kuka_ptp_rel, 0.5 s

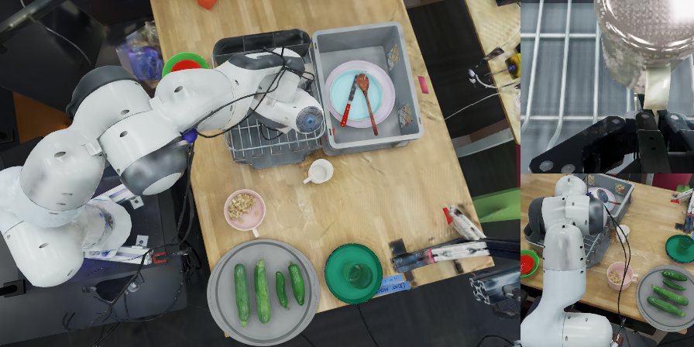R joints 20 46 2 -100 60 144 62, 604 331 76, 1 57 -82, 100 -2 0, 6. Camera 442 -86 1114, 3 15 -99, 98 -18 0

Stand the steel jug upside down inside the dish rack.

PTP_REL {A1 0.06, A2 -0.04, A3 -0.03, A4 0.04, A5 -0.22, A6 -0.09, A7 0.16}
GRIP(27.9)
